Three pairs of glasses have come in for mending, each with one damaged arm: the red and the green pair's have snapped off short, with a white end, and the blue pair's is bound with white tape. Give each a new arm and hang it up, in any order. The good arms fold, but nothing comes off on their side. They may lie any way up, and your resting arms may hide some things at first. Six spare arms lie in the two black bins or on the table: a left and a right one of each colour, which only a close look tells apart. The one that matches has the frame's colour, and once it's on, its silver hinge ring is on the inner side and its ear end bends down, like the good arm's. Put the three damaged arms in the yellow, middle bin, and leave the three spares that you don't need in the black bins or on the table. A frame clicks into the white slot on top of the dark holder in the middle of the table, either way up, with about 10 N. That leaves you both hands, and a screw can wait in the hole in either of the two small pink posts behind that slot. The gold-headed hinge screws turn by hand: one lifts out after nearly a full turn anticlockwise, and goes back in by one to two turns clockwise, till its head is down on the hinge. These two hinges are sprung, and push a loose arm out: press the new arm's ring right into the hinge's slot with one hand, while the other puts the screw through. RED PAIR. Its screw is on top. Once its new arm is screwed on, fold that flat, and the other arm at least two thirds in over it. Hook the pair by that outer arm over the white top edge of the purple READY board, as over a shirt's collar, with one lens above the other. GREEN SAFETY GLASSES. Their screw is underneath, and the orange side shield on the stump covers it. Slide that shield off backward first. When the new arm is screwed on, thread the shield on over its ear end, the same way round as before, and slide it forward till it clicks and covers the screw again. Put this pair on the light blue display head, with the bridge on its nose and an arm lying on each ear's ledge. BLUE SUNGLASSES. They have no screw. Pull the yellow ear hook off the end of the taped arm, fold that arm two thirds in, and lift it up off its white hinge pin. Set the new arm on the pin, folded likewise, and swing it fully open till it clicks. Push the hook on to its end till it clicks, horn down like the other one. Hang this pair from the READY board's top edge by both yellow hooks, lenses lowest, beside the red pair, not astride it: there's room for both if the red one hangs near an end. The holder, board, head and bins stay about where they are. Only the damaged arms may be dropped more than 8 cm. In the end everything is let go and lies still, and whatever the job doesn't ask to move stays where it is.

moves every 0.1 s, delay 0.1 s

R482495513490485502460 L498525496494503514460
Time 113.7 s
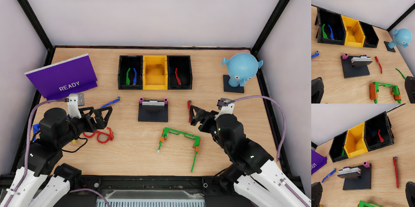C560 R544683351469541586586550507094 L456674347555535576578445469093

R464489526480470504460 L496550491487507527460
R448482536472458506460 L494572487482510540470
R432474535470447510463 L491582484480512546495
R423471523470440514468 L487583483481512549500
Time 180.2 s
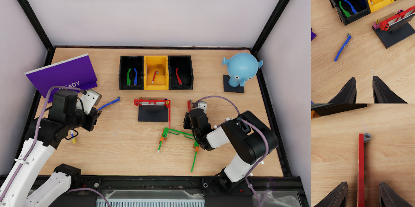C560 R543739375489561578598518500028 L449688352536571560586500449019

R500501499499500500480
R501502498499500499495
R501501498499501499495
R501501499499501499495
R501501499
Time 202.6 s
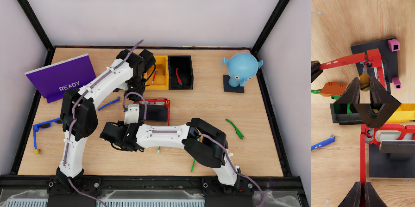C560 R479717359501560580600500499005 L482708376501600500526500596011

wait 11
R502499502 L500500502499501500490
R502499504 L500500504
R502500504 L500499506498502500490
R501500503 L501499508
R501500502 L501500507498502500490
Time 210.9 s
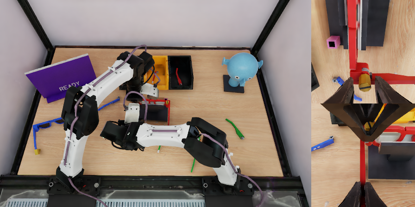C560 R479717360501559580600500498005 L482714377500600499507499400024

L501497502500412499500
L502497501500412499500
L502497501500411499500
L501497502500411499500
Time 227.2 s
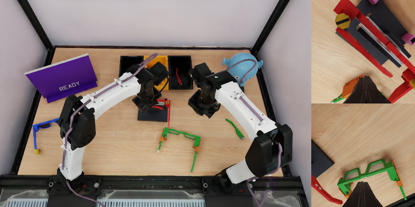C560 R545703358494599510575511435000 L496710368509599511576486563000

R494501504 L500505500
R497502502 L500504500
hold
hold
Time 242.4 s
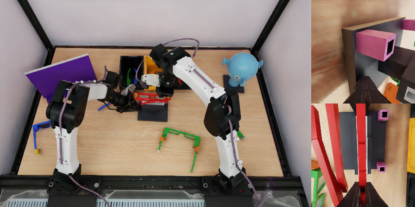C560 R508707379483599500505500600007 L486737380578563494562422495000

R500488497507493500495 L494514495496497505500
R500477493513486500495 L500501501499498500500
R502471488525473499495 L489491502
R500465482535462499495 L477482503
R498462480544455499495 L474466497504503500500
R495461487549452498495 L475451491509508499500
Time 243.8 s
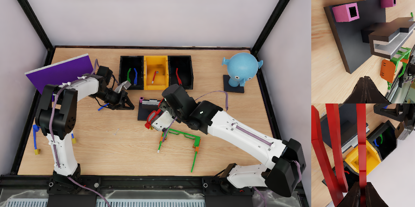C560 R511689361466571562425440528007 L479721374576564489560424474000

R495492509509498501495 L517412457533537492500
R496494507507499501495 L516420452530538494500
R496496505505500502495 L517448459521530496540
R497496503504500502495 L518473466514521497540
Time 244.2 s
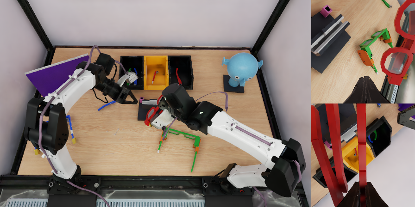C560 R510688363466567566424439522007 L486693364576563484535440428008

R497497502502500502495 L512492476506511499540
R498497501 L506499487502505499540
R499497500 L500500494501501500540
L498500496500500500526
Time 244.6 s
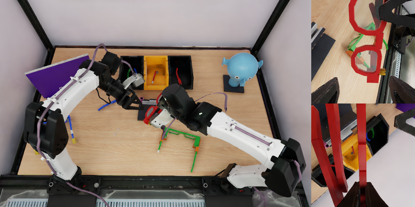C560 R509687364465565567424438521007 L489691359575563480527443422068

L498500496500500500506
L498500496
L498500496
L499499497
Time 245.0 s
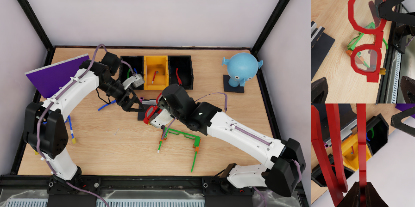C560 R509687364465565567425438521007 L489691358575563479527443422083

hold
hold
hold
hold
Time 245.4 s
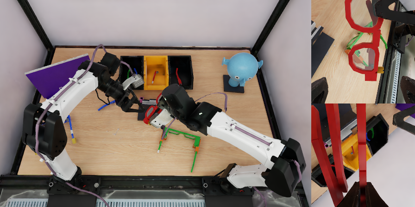C560 R509687364465565567425438521007 L489691358575563480527443422083

L508508499501500499500
L514513499502500498500
L517514498502500498500
L518510501503499498500
L517506504503499498500
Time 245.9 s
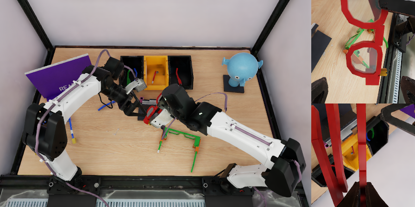C560 R509687364465565567424438521007 L492695356575563478525443422083

L514505504502498498500
R500498500 L510503504
R500498500 L509504504
R500497500 L508504504
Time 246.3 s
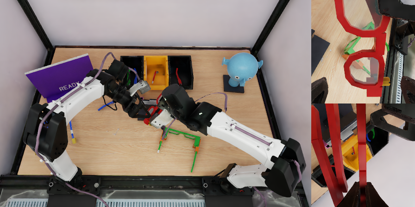C560 R509688364465566567424438521007 L495697355576562479524444421083

R500498501 L510505502
L510507501
L509507502
L507505503
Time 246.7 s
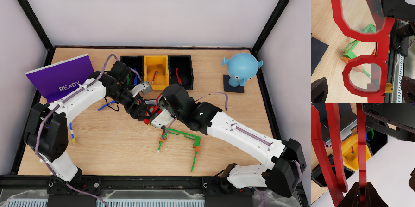C560 R509687364464565567425438520007 L497698355576561479524444421083

L504504505
L503504505
L502504504
L502504504
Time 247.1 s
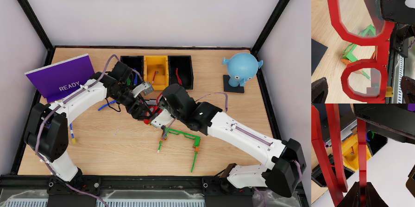C560 R509687364464565567425438520007 L498698355577561480524444420083

L501504503
L501504503
L501504502
L501504501500500501460
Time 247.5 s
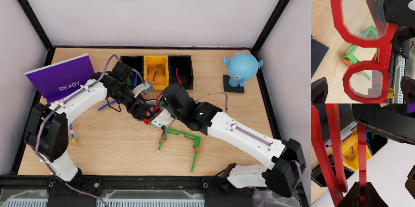C560 R509687364464565567425438520007 L499698356576562481525445421083

L500504501500500501460
L500503500500500501460
L499504501500500501460
L499503501500500501460
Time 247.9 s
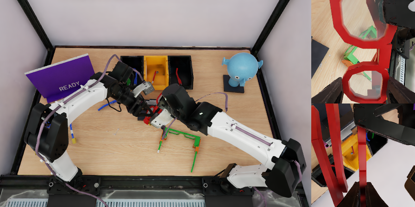C560 R509687364465565567425438521007 L499698355577562481525445421048

L499503501500500501460
L499503501
L499503501
L499503501
L499503501
L499503501
L499502501
L499502501
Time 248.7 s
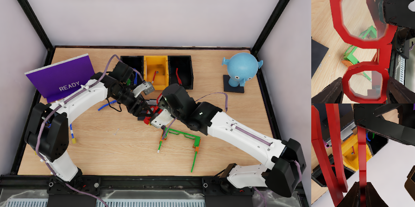C560 R510687364465565567424438521007 L499699356577561481524444421047

hold
R499499500501500500519
R499499500501500500519
R499499500501500500516
L501493497
R504495492 L501492496
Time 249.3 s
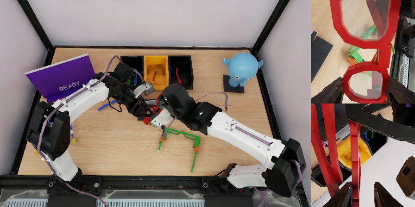C560 R509687364464565567425437521025 L498701357574564482527445421047

R508488485 L501492497
R512482479 L482487511509487499490
R515478475 L463482525517474501490
R515487482499502498500 L447476539526462502490
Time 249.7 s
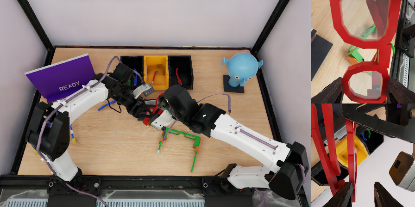C560 R510682361462563568426435518025 L496702356574565484530446421047

R513499489497502496500 L441466556534455502490
R511510494496502494500 L442466564536452502490
R509512496496502494500 L441471565535451503490
R508510497497502494500 L438471567535449503490
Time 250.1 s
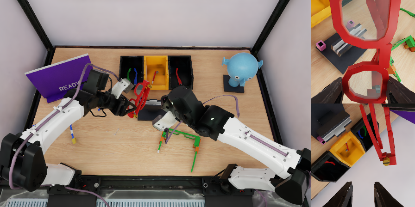C560 R511678358461561569428433518025 L478697365568567529562469428047

R507509498497502495500 L434466568537448502490
R506508498498501495500 L431460568539448502490
R503506499498501497500 L429454567541447501490
R501503499 L426449565542447501490
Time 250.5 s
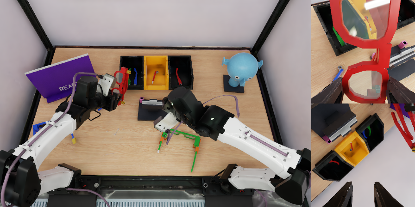C560 R513680357464564568426436520025 L461697379541559570589492455047

L424446562544446501490
L422445560544446501490
L420446555545445501490
L426448548542451500490
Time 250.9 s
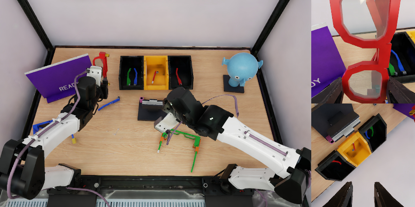C560 R513681357465565567425438521025 L443693396500536593600508497047

L433449540540458499490
L449453533533470498490
L463454530528481497490
L478452521524489497490
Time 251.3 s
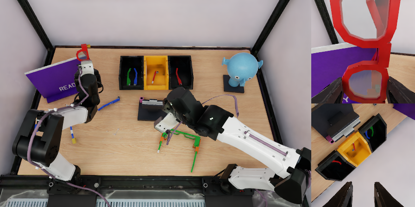C560 R513681357465565567425438521025 L425693409465515592594511534047

L487456513520493497490
L492461506516495497490
L493465505514495497490
L494468505513495497490
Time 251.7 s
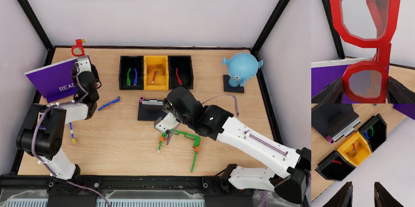C560 R513681357465565567425438521025 L423690411463510592593508536047

L494468505513495497490
L494471504512496498490
L496480502509497498490
L497491501505499499490
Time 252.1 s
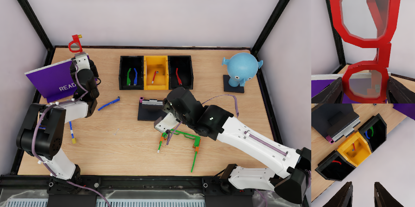C560 R513681357465565567425438521025 L422684413460502592592503540047

L499498500
hold
L501502500
L501503500
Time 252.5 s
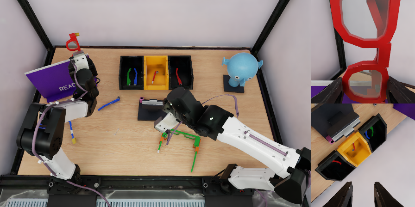C560 R513681357465565567425438521025 L421682413459499591591501541047

L501503500
L501503500
L501503500
L502503500
L502503500
L501503500
L501503500
L501503500
L501503500
L501503500
L501503500
L500502500
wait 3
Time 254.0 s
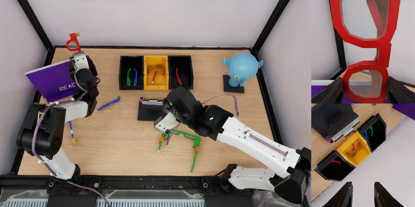C560 R513680357465565568425437521025 L421682413459500591591501541047

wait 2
L499504503
L498507505
L498512507
L498512507
L499509505503499500490
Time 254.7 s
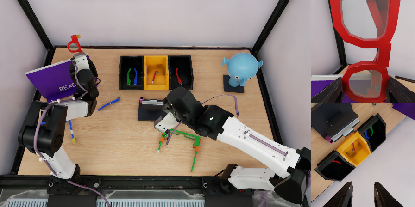C560 R513680357465565568425437521025 L421686414459503591591503541047

L500507503505499499490
L500508501505500499490
L500510500505500499490
L500518499503500499490
